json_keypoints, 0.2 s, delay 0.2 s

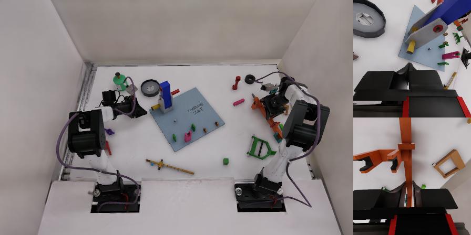R 356 -420 41, 22 8 -97, 31 -95 -1, 16. L 384 207 60, 45 -79 -42, -63 -61 48, 2. Camera -169 41 950, 50 1 -87, -1 -100 -1
{"right": {"points": [329.6, -429.4, 158.1, 350.0, -402.4, 41.6, 361.1, -436.6, 41.2]}, "left": {"points": [329.9, 301.4, 111.3, 376.5, 200.0, 65.7, 390.5, 213.6, 55.1]}}

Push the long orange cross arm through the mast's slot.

{"right": {"points": [329.1, -385.4, 225.8, 376.0, -364.2, 116.9, 384.9, -382.0, 119.1]}, "left": {"points": [329.8, 301.3, 111.3, 376.2, 199.7, 66.0, 390.4, 213.4, 55.3]}}
